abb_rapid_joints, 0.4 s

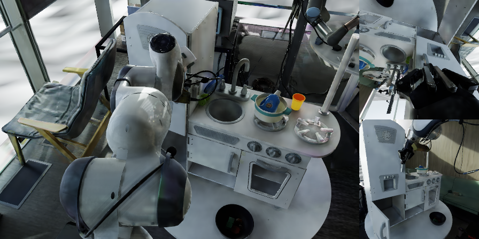R joints 11 -12 4 -122 -2 142 4, 599 152 167, 48 9 -87, -18 98 1, 15. Camera -215 -183 853, 68 26 -69, 36 -93 0
MoveAbsJ [11.0,-11.6,3.6,-122.3,-1.7,142.4,4.3], vmax, fine, tool0;
g_MoveTo 15.1;

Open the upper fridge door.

MoveAbsJ [9.4,-14.2,7.4,-124.6,-6.7,141.2,15.3], vmax, fine, tool0;
g_MoveTo 0.0;
